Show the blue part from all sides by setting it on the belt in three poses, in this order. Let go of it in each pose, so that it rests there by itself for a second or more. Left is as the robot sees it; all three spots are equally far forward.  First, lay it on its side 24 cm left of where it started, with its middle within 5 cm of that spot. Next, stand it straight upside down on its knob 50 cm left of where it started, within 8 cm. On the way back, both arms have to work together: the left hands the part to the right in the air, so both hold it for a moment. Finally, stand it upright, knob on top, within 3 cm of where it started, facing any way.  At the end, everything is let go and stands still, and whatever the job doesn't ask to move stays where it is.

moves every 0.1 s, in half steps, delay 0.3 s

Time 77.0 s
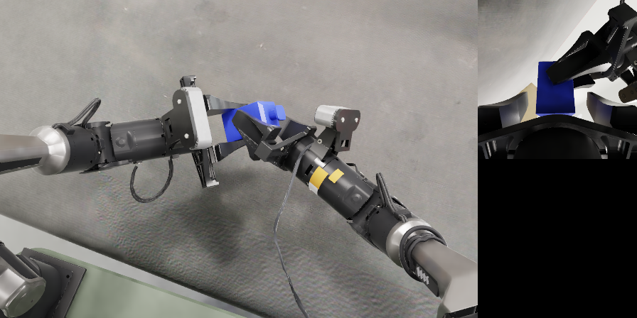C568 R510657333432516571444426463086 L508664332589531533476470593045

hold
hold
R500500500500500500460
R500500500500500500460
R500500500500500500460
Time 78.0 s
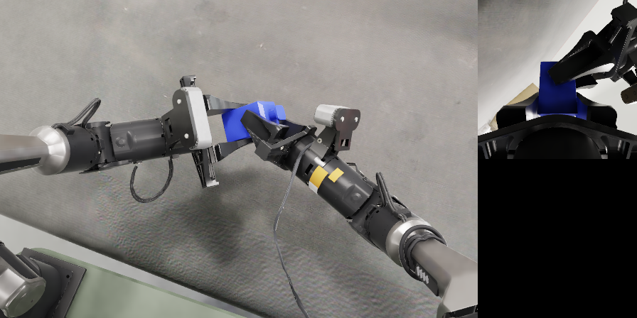C568 R510658333432517571443427463045 L508664332589531533476470593045

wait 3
L500500500500500500540
L500500500500500500540
L500500500500500500535
R497496499 L500502500500500500515
R497494499
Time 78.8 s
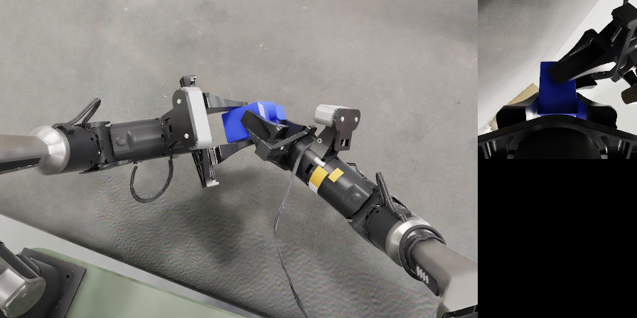C568 R510658333432518571443427464045 L508664332589531533476470593071

R499496498
R500496500
R500496500
R500496500 L492498497500498500500
R500496500 L483496494502496499500
R500496500 L458488486505490496500
L439480481507486495500
R510500498505498490490 L421474475509482494500
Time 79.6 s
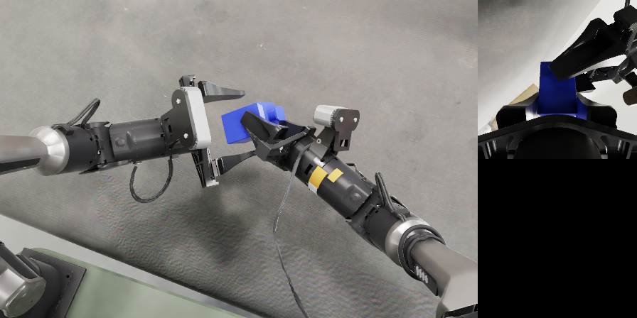C568 R510658333432518571443427464045 L507664332589531534475471592085

R522506496504498477490 L414472474510482494500
R550526491507494448490 L416476473509482494500
R576546485509492424490 L423480474509482494500
R598576481507488403490 L444490479505488496500
R610598478504488391490 L461502483500492500500
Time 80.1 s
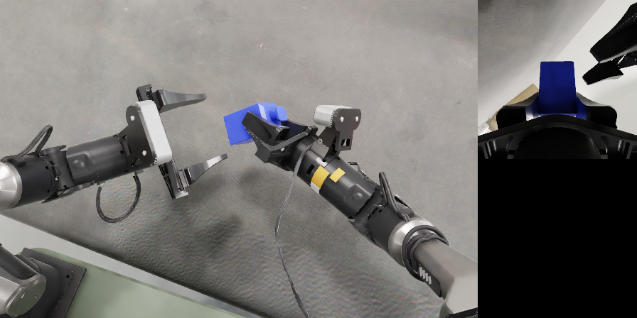C568 R513659333433523570436434460045 L491657328585523547462466586085

R602606481500488401490 L481508490
R591606486497490415490 L491512495
R565584490493496445490 L498518501493498505500
R546570491493500466490 L499520503493498505500
R531552492491504482490 L497522503493498505500
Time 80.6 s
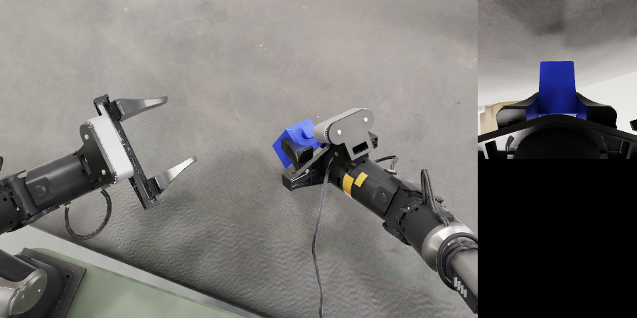C568 R530672330450556566416487447045 L484653325583517553456463582085

R528540493491506488490 L499520503493500505500
R525532497491510493490 L499518503495500504500
R524530495491510493490 L499516503
R524530495491510493490 L501510502
R521530494491508493490 L500504500
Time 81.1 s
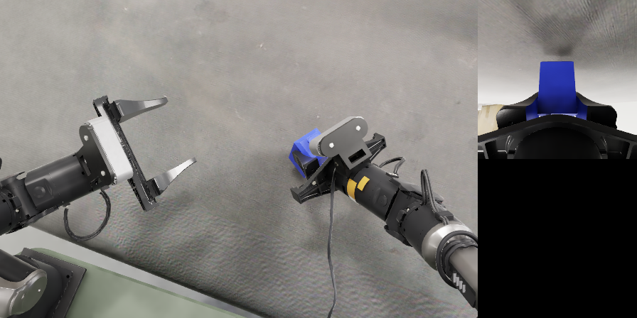C568 R532677329454561565417498444045 L484654325583519553456464582085

R517524495491506495490
R512514497495504498490
R506508500
R502504499
hold
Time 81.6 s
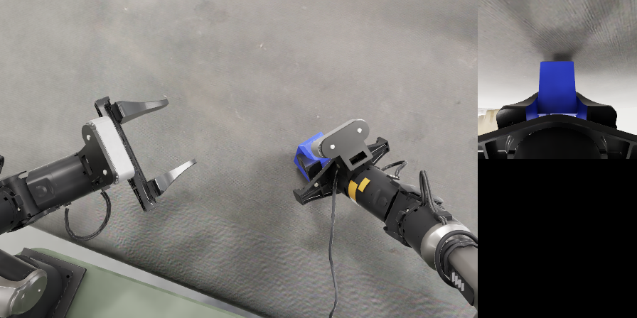C568 R535680329458564565415498447045 L483655325583520553456464582085

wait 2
R500502500
R500506500
R498512501
R497516503
R497512503
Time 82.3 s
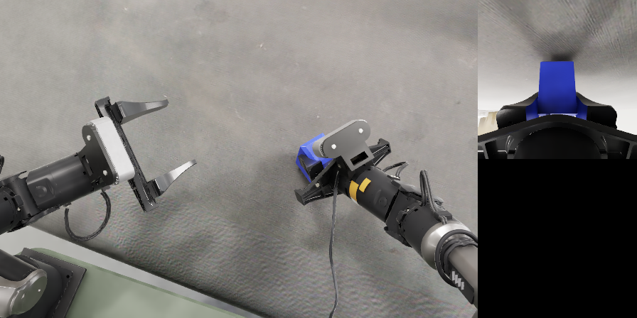C568 R535681329459565564415498448045 L483655325583520553456464583085

R495506504
R493500503
R492496501
R492496501
R492496501
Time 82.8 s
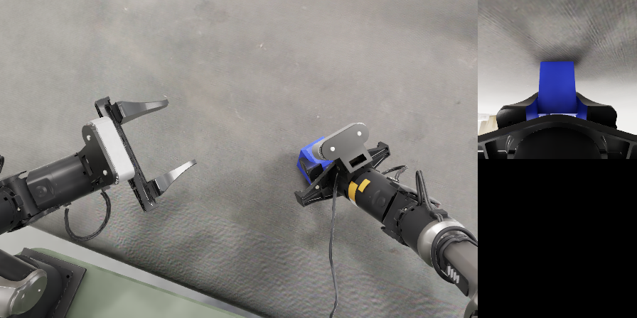C568 R536684329460566564414498448045 L483655325583520553456464583085

R492496501
R492496501
R494496500
R494496500
R496498500
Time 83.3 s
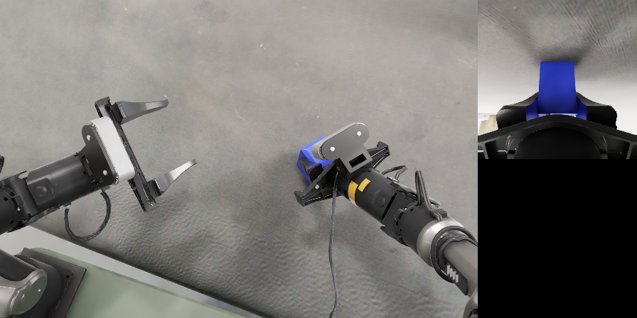C568 R536684329460565564415498448045 L483655325583520553456464583085

hold
hold
hold
hold
R500500500500500500540
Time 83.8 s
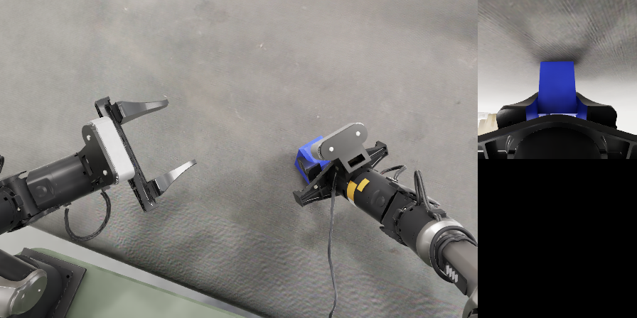C568 R535684329459565564415498448045 L483655325583520553456464583085

R500500500500500500540
R500500500500500500535
R502500499500500500515
hold
hold
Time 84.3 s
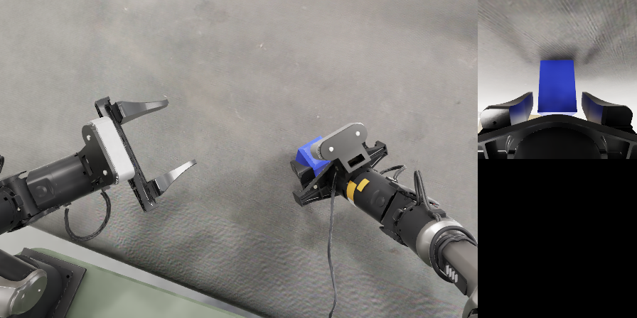C568 R535684329458564564415497448083 L483655325583520553456464583085

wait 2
R506494493502502499500
R510486487
R521468472508506499500
R530452460511510500500
R538442449513510501500
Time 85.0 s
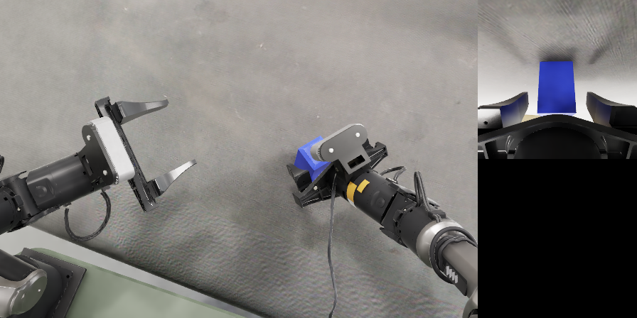C568 R535683328459565564415498448085 L483655325583520553456464583085

R542436443516512502500
R542440443513512501500
R537444447513510501500
R530460460509508501500
R523478472504506500500
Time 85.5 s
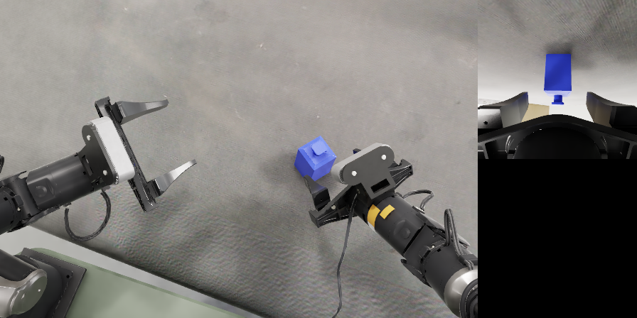C568 R542671317463558573412502453085 L483655325583520553456464583085

R513494484
R509504494
R506508500
R504510500
R504510500
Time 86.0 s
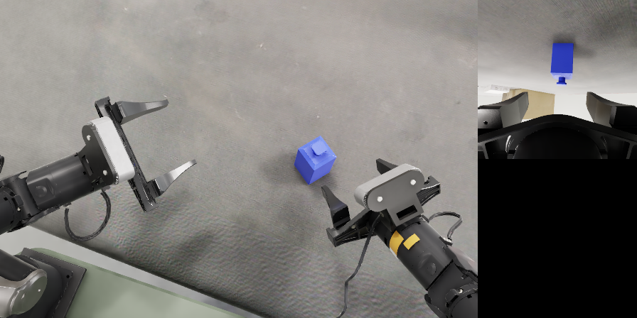C568 R546664311465552577410505456085 L483655325583520553456464583085

R504510500
R504510500
R503510501
R503508501
R503508501
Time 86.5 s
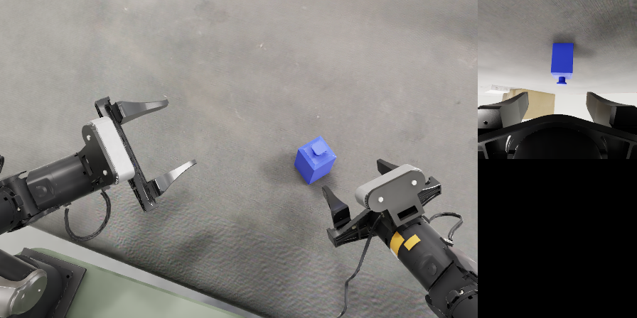C568 R546664311465553577410504456085 L483655325583520553456464583085

R503506501
hold
hold
hold
hold
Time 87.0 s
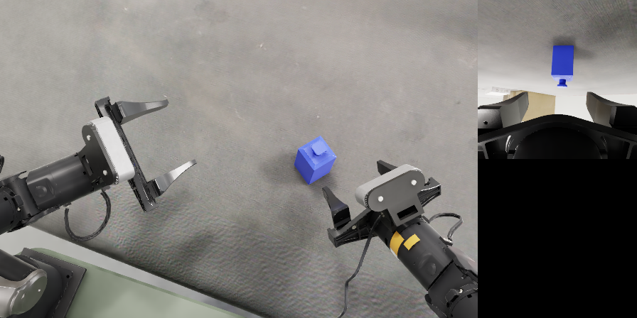C568 R546666311465554577410504457085 L483655325583520553456464583085

hold
hold
hold
hold
hold
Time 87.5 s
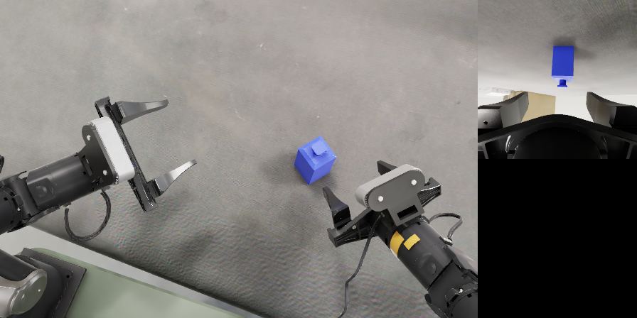C568 R546666311465554577410504457085 L483655325583520553456464583085

hold
hold
hold
hold
hold
